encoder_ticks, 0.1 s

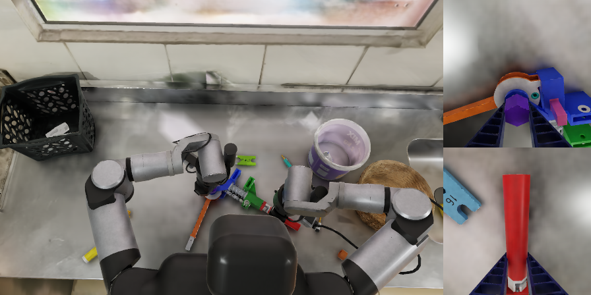R joints -84 -72 82 -131 99 -71 -68, 272 -163 27, -1 -1 -100, -86 50 0, 24. L joints -86 44 -68 -102 86 90 -37, 345 58 58, 2 4 -100, 76 -65 -1, 28. Camera 7 32 1181, 40 0 -92, 3 -100 1
1090,1233,2985,559,3169,1244,1270,24,1068,2552,1274,892,3025,3068,1627,28

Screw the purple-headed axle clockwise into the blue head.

1090,1233,2985,559,3169,1244,1270,0,1067,2553,1273,892,3025,3068,1685,0
